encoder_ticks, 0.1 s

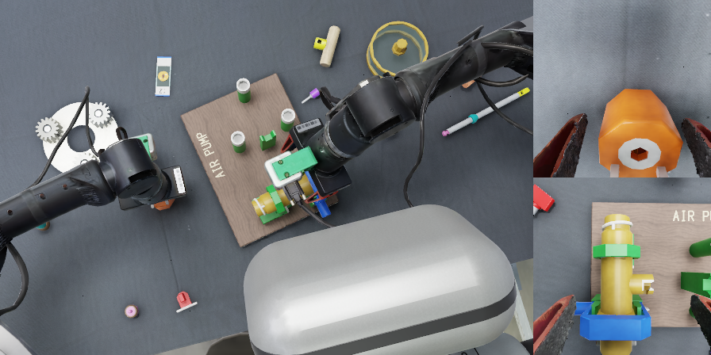R joints 29 152 -51 -15 -68 1, 310 -19 150, -7 42 -91, 98 18 1, 74. L joints -16 139 -63 27 84 -77, 356 218 22, 0 1 -100, -2 -100 -1, 62. Camera 166 75 1037, 17 -5 -98, -26 -96 0
2374,3775,1463,1880,1273,2055,74,1872,3628,1327,2356,2999,1176,62

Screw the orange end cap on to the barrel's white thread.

2374,3775,1463,1880,1273,2055,75,1871,3625,1330,2361,2993,1183,63
